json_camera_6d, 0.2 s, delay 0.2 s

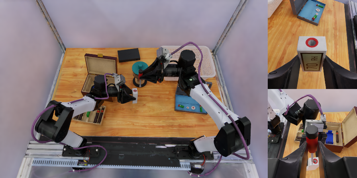R 38 -63 756, -100 -1 3, 3 -86 52, 18. L -3 34 921, 98 -4 17, 15 72 -68, 40. Camera 976, -2 -50 -86
{"right": {"position": [0.038, -0.063, 0.756], "rotation": [-0.021, -0.517, -0.856, 0.026, -0.856, 0.517], "gripper": 0.018}, "left": {"position": [-0.003, 0.034, 0.921], "rotation": [0.093, -0.697, -0.711, 0.148, 0.716, -0.682], "gripper": 0.040}}

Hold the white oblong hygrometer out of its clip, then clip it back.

{"right": {"position": [0.038, -0.063, 0.756], "rotation": [-0.020, -0.515, -0.857, 0.026, -0.857, 0.515], "gripper": 0.000}, "left": {"position": [0.017, 0.019, 0.891], "rotation": [0.044, -0.529, -0.847, 0.002, 0.848, -0.530], "gripper": 0.000}}
